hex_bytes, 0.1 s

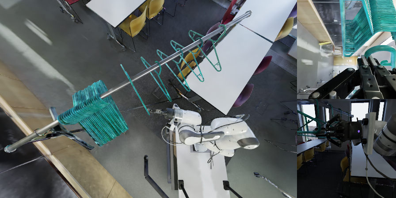R 3 636 46, -99 2 17, -2 -100 0, 6. Camera 1329, 0 98 19, 100 0 0

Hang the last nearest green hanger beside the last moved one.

7B47857E2800800800FFA
